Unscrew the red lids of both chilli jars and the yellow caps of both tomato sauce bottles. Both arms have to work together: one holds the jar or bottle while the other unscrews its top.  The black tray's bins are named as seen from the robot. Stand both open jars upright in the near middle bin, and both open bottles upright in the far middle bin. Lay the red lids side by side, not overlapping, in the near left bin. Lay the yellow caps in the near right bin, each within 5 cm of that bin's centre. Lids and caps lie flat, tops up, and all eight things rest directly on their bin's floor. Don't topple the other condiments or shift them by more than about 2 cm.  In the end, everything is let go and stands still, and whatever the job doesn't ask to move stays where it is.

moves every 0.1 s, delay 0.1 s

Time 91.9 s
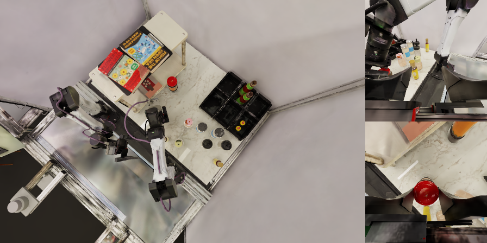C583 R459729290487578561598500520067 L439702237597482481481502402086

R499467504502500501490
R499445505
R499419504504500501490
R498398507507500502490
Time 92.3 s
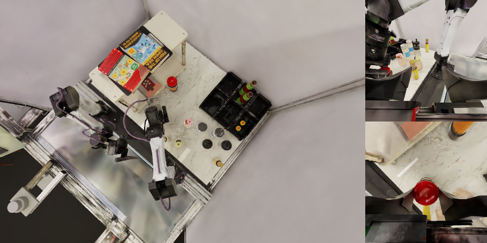C583 R459723289488582556598500520067 L439702237597482481481502402086

R498392506509500502490
R500399501507500502490
R503421485503500501490
R505437472
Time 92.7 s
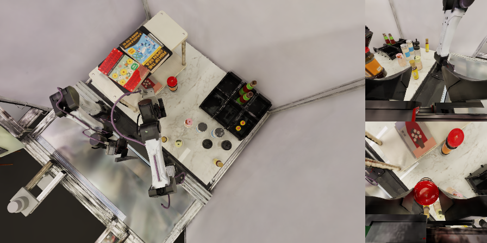C583 R458694293487577563598500521067 L439702237597482481481502402086

R508455453
R510463441501499501490
R511467433504498501490
R512466427506498502490
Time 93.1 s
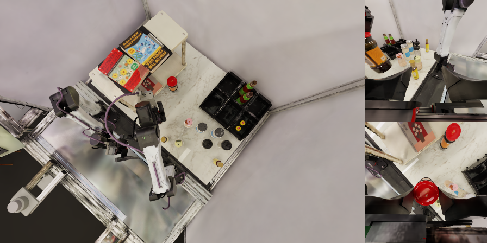C583 R461688280488581558598499521067 L439702237597482481481502402086

R511470433507498502490 L506499507500498500500
R508477442505497502490 L512499514500495500500
R505484460504498502490 L528498532500489500500
R502488473503498502490 L542496549500484500500
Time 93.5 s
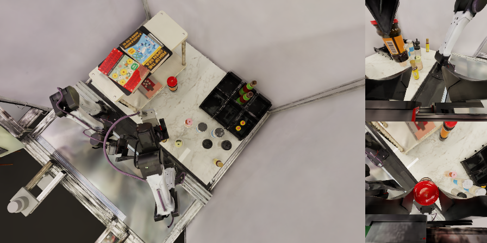C583 R464682261488579560598499522067 L441702240597483483484502401086

R499489486504498502490 L554493548499484500500
R498488493504498503490 L558489537499487499500
R497487495505498503490 L556487515498495499500
R498487496504498503490 L553489504
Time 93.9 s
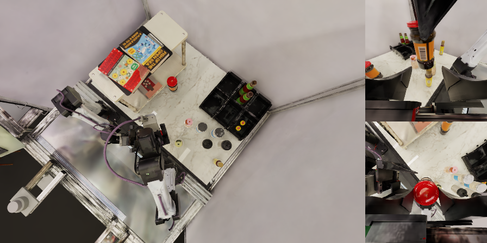C583 R465683258488581557598499522067 L459701255598483502502503400086

R498486496504499502490 L539491498
R498486496504499502490 L529492496
R498484498505499502490 L515495496
R497483499506498503490 L508495498
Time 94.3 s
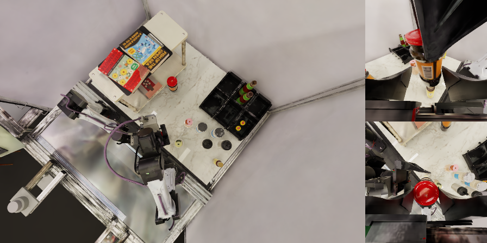C583 R465684257489583554597499522067 L469700254599483500501503400086

R497481500507498503490 L504495500
R497481501508498504490 L504494502
R497481501508499504490 L504493503
R497483501507499503490 L504493503498499498500
